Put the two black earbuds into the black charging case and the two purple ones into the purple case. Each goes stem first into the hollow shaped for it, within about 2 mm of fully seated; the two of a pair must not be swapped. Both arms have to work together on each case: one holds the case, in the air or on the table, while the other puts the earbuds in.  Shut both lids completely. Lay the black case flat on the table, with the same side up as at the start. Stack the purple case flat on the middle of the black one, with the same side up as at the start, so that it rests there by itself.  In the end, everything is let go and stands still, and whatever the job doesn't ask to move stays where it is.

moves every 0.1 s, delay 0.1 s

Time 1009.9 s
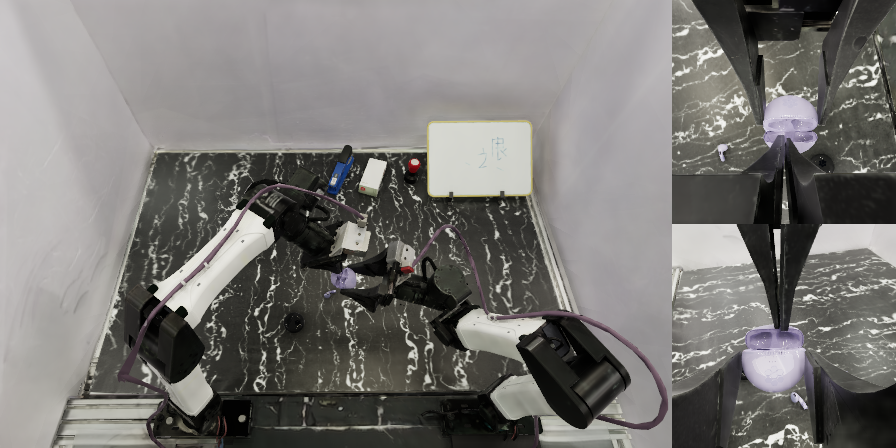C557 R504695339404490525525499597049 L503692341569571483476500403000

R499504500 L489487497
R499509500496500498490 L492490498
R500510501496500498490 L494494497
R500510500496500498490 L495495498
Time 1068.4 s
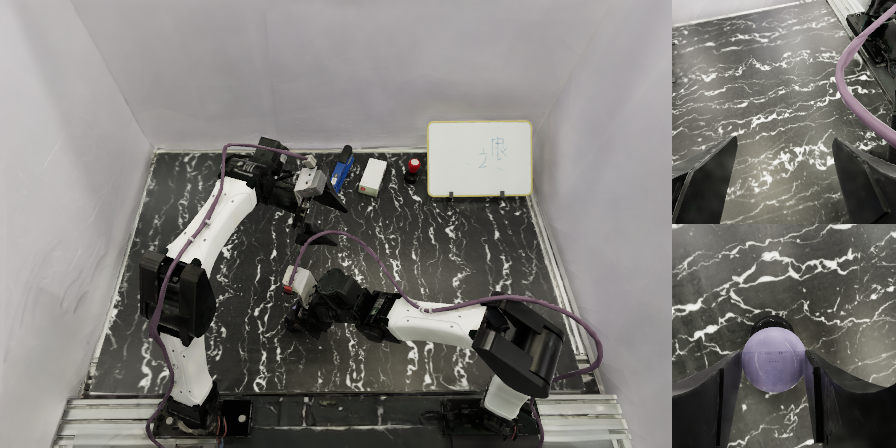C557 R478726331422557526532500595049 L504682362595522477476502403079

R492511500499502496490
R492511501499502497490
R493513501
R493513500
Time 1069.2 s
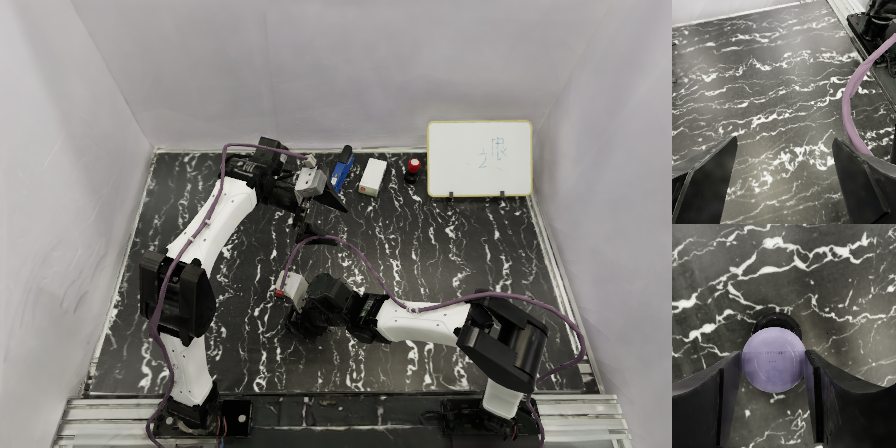C557 R476731330426562526533500594049 L504682362595522477476502403079

R493502502
R493501502
R493500502
R494498502
R495496502
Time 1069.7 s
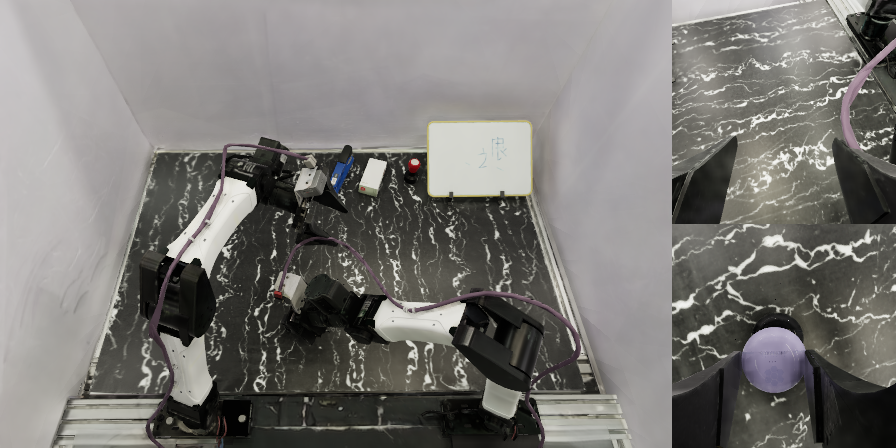C557 R476732330427563526534500594049 L504683362595522477476501403079

R497497501
hold
hold
hold
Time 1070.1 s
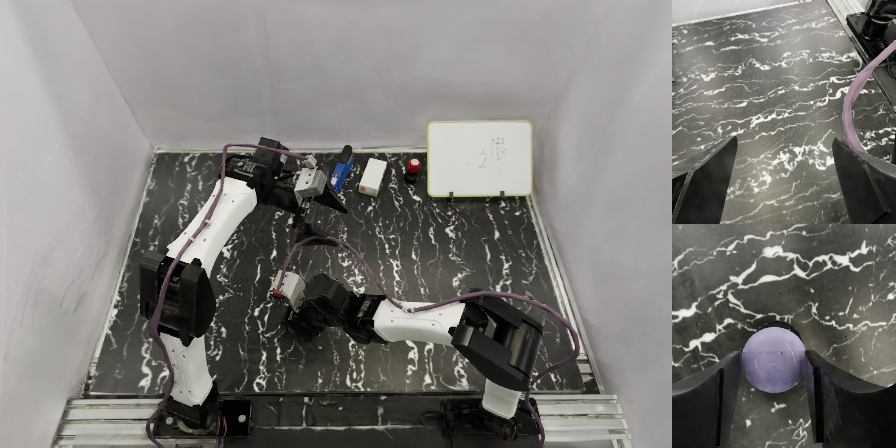C557 R474731330425561527534500594049 L504683362595522477476501403079

hold
R498502501
R494502502
R494504503
R495505502
R499506500
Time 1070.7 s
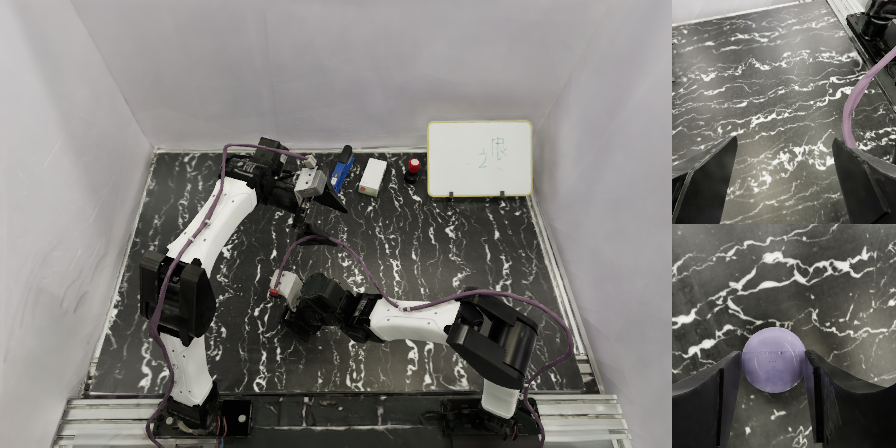C557 R473732331425561527534500594049 L504683362595522477476501403079

R500505500
R500505500
R500505500
R501507500
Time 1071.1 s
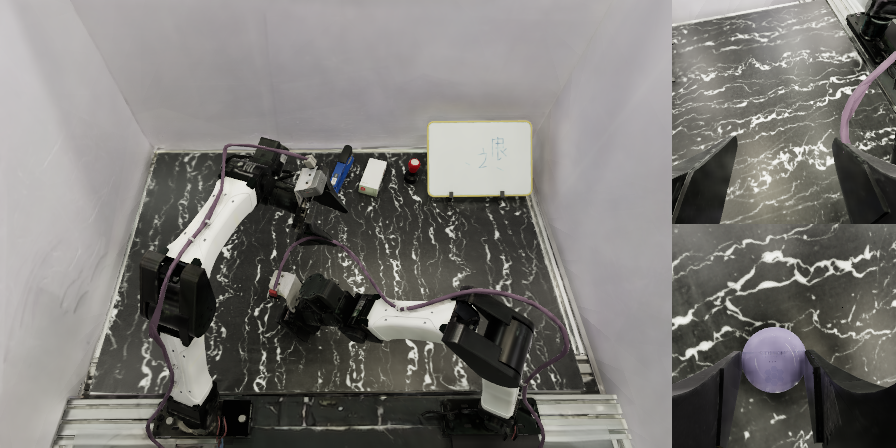C557 R472733331425561527534500594049 L504683362595522477476501403079

R502508499
R502508499
R503508499
R504507498
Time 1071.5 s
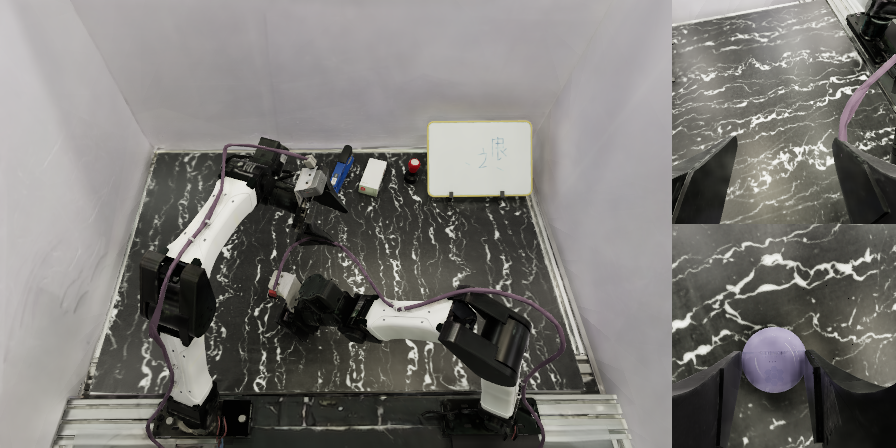C557 R472734332425560527534500594049 L504683362595522477476501403079

R504507498
R505506498
R505507498
R505507497
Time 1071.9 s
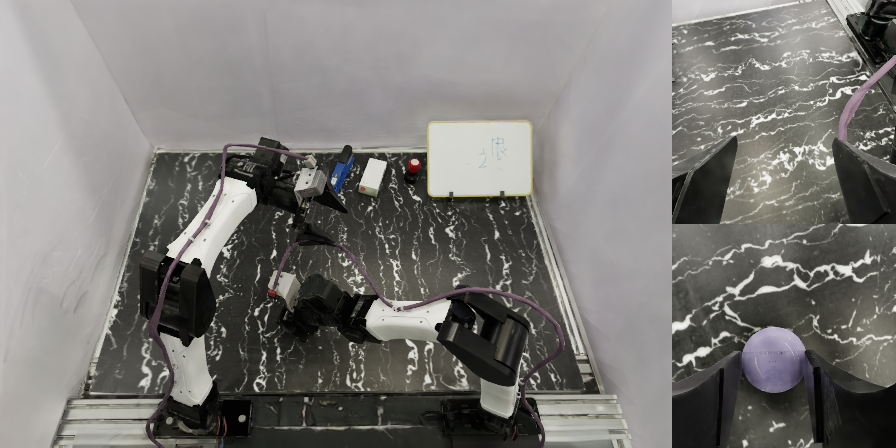C557 R471734332425560527534500594049 L504683362595522477476501403079

R505507497
R505507497
R505506498
R503504499
R502502499
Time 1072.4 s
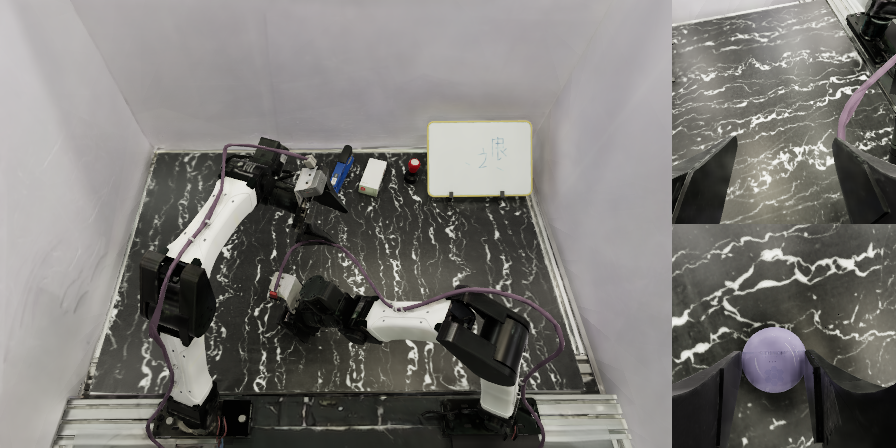C557 R472735331425561527534500594049 L504683362595522477476501403079

hold
hold
hold
hold
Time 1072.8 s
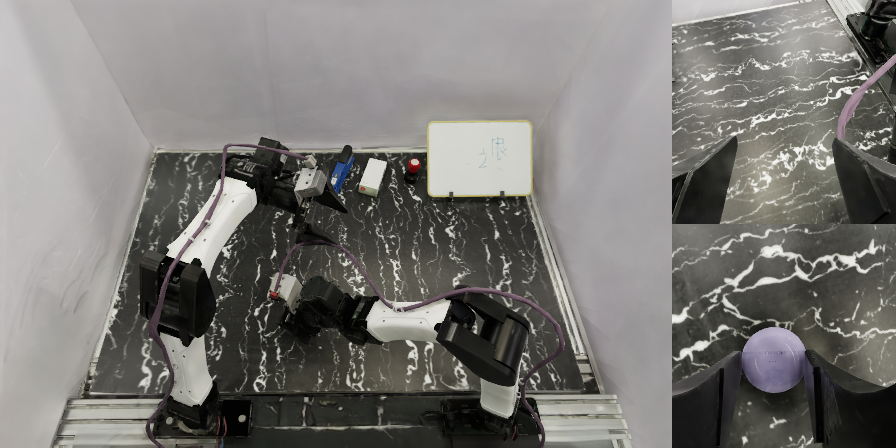C557 R472736331425561527534500594049 L504683362595522477476501403079

R500499500500500499531
R500499500500500499531
R499498500500500499526
R500497500
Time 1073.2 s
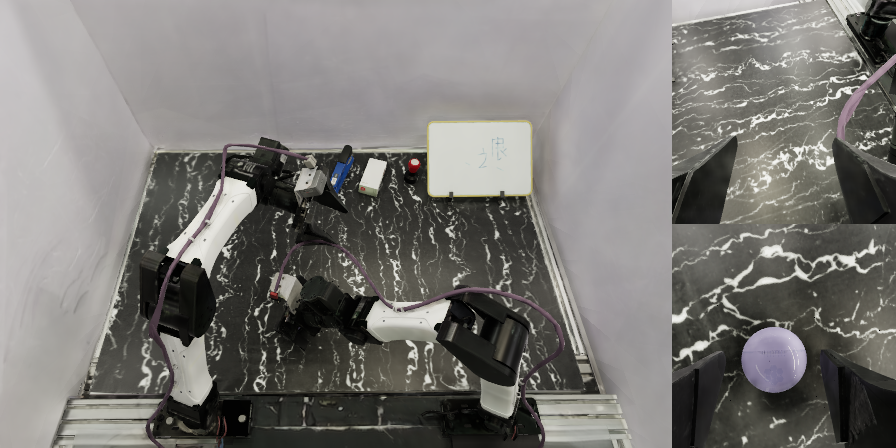C557 R473736331425561527534500594078 L504683362595522477476501403079

R499493500
R499489500
R499480501
R497469502
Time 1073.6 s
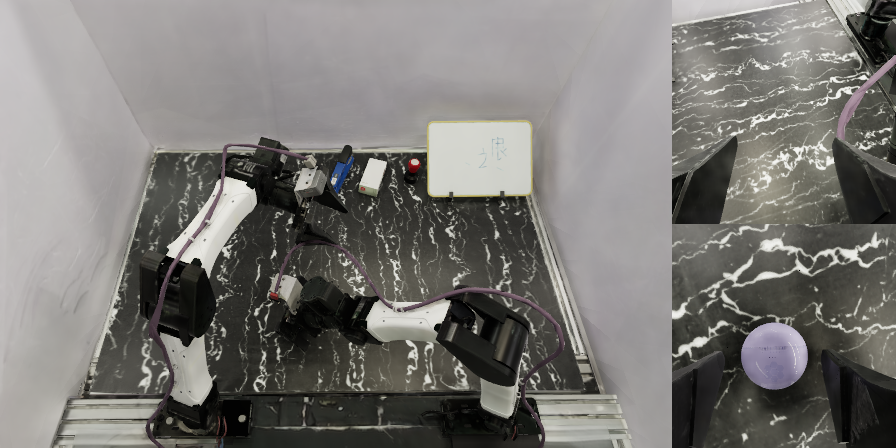C557 R473737331427563526534500594079 L504683362595522477476501403079

R505456500
R514445499502500504500
R522439496502500504500
R528442494502500504500
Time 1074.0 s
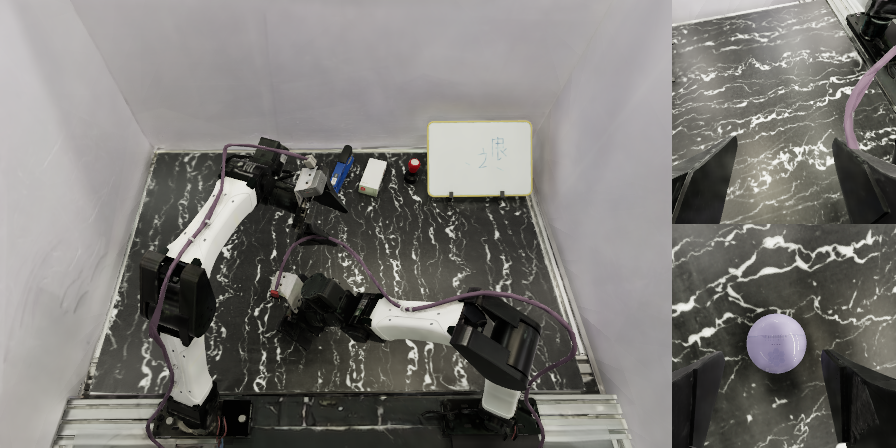C557 R475729330427563526534500594079 L504683362595522477476501403079

R525466493
R521488496498500497500
R514501499498500496500
R511504501498500497500
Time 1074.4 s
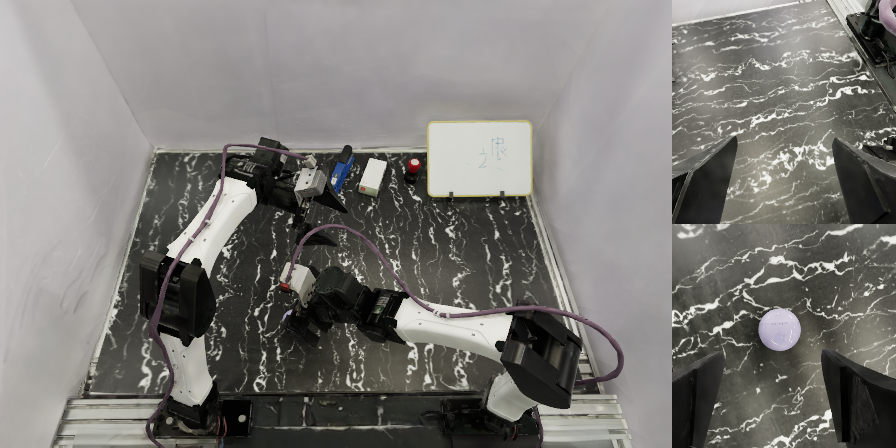C557 R479717328424559528534499594079 L504683362595522477476501403079

R508501502
R507499502
R505498502
R503496501
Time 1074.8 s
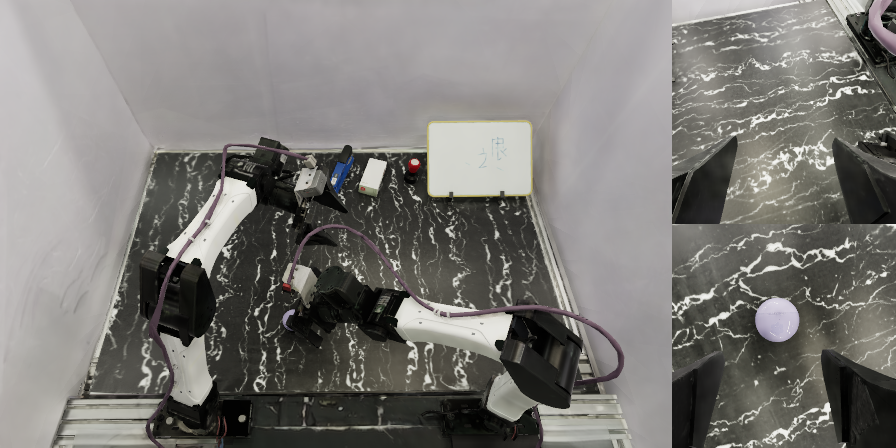C557 R481719328426562527535500594079 L504683362595522477476501403079

R501495499
R500495499
R499495500
R499497500
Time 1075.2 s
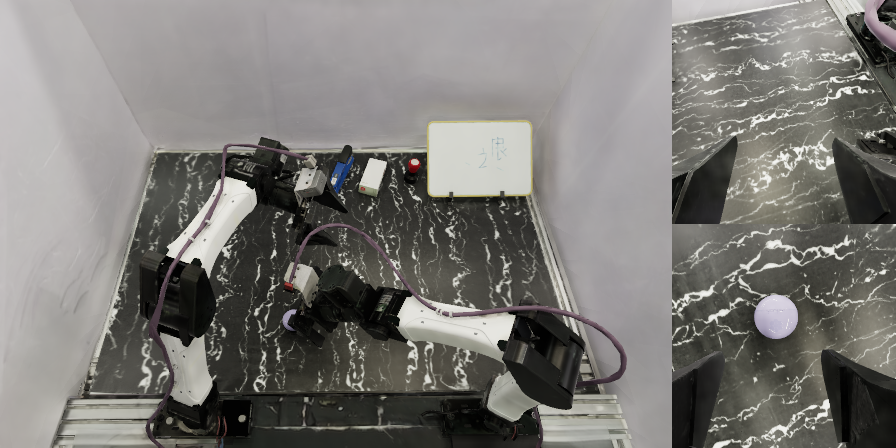C557 R482718328426562527534500594079 L504683362595522477476501403079

hold
hold
hold
hold
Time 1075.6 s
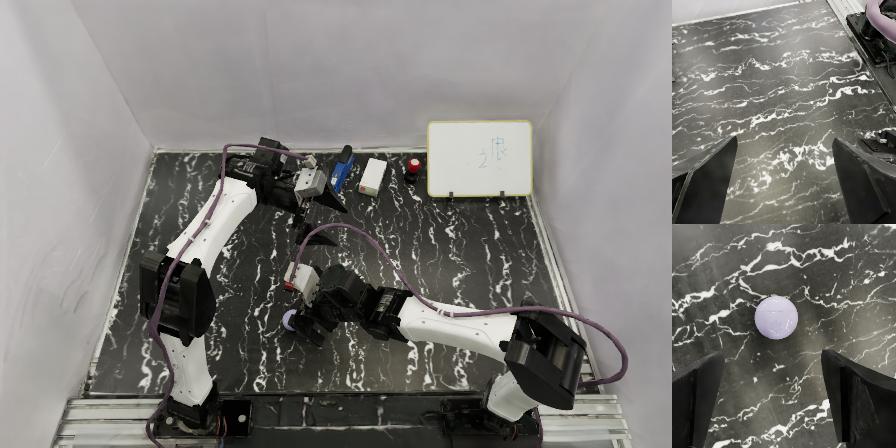C557 R482718328426561527534500594079 L504683362595522477476501403079

hold
hold
hold
hold
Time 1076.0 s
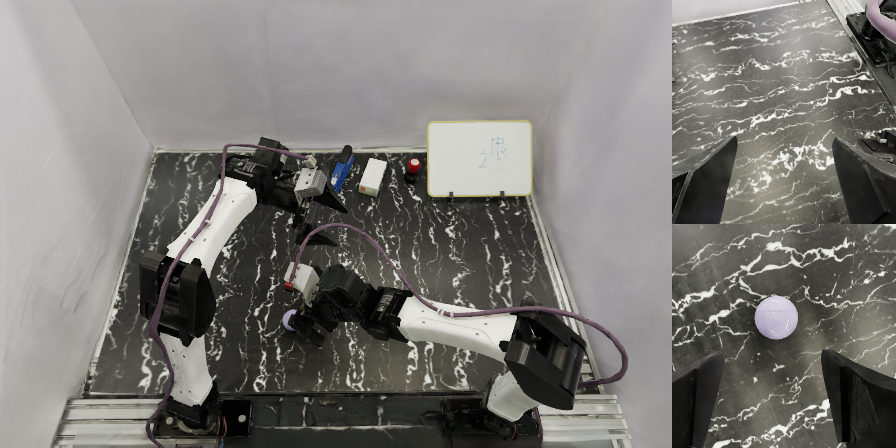C557 R482718328426561527534500594079 L504683362595522477476501403079

hold
hold
hold
hold
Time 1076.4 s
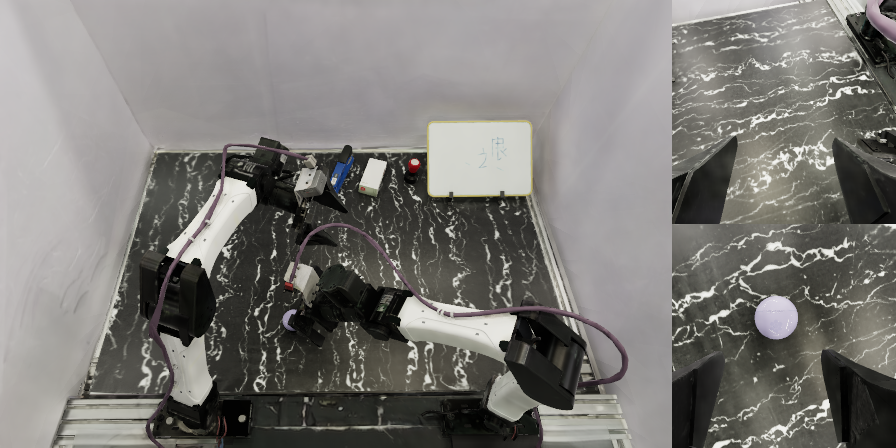C557 R482718328426561527534500594079 L504683362595522477476501403079

done
